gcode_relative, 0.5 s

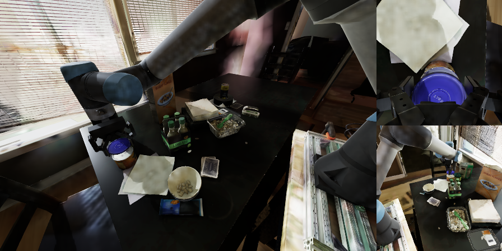R 672 330 114, 0 1 -100, 26 97 1, 77. Camera 248 432 463, 50 -63 -59, -80 -60 -4

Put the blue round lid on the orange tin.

G91 G1 X-1.4 Y0.8 Z-30.2 A0.0 B0.0 C0.0 S60.1
